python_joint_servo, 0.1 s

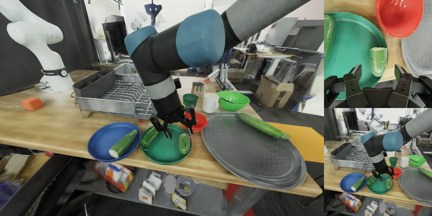R joints -157 -54 94 -111 -102 59, 493 295 75, -21 -31 -93, -53 -76 37, 60. Camera 263 481 359, 75 -39 -54, -46 -89 1
arm.servo_j([-2.747, -0.950, 1.638, -1.934, -1.776, 1.035])
arm.gripper.move(0.060)

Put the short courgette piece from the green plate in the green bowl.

arm.servo_j([-2.762, -0.920, 1.700, -2.025, -1.778, 1.029])
